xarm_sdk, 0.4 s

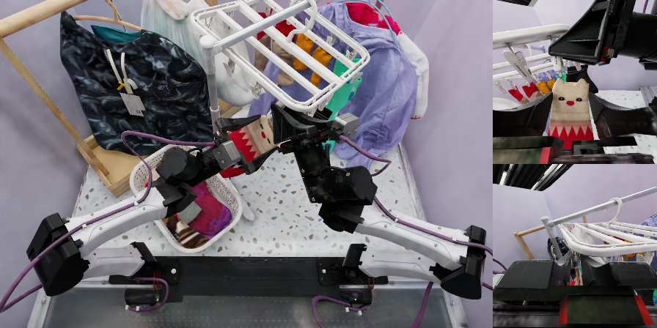R 236 -60 471, 81 32 49, 50 -82 -29, 17. L 233 -30 385, 36 -85 37, -79 -49 -36, 77. Camera -165 16 957, 49 -1 -87, 0 -100 1
right.set_servo_cartesian([235.7, -60.1, 471.3, -30.1, -55.2, -122.9])
right.set_gripper_position(169)
left.set_servo_cartesian([232.6, -29.7, 385.5, -43.7, -58.8, 161.1])
left.set_gripper_position(760)

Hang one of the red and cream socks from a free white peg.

right.set_servo_cartesian([235.8, -59.4, 472.1, -30.0, -55.0, -122.8])
right.set_gripper_position(0)
left.set_servo_cartesian([240.5, -27.1, 404.6, -43.3, -58.6, 160.8])
left.set_gripper_position(647)
